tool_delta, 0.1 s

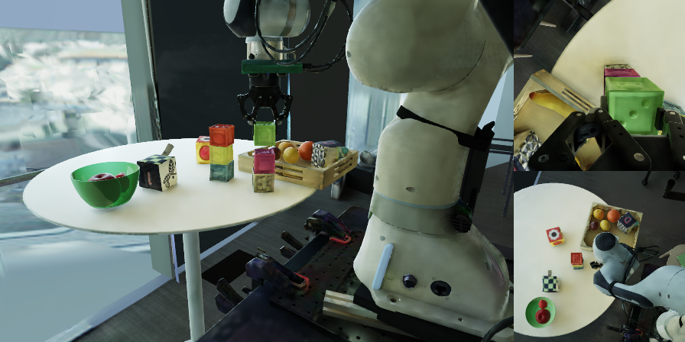R 19 160 829, 0 100 0, -100 0 -4, 49. Camera 325, 0 31 95, 100 0 0

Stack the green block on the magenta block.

R499499503500500501460
